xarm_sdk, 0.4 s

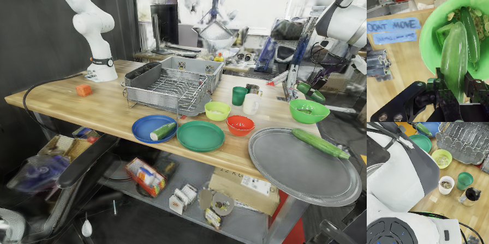R 563 -325 127, 20 7 -98, -52 85 -4, 28. Camera 174 518 436, 74 -39 -55, -46 -89 2
arm.set_servo_cartesian([563.4, -325.0, 127.0, -177.5, 12.0, -148.3])
arm.set_gripper_position(267)

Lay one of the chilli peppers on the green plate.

arm.set_servo_cartesian([547.6, -310.5, 141.5, -180.0, 11.3, -149.3])
arm.set_gripper_position(257)
